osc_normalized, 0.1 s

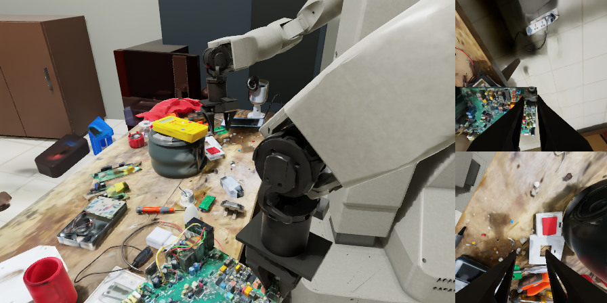R 453 -39 71, -7 10 -99, 85 53 0, 50. L 287 507 88, 0 1 -100, -87 50 1, 22. Camera 323 773 451, 11 -86 -49, -99 -13 0

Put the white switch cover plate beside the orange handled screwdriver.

[0.042, -0.041, -0.027, 0.000, 0.000, 0.000, -0.14, 0.000, 0.000, 0.000, 0.000, 0.000, 0.000, 1.00]
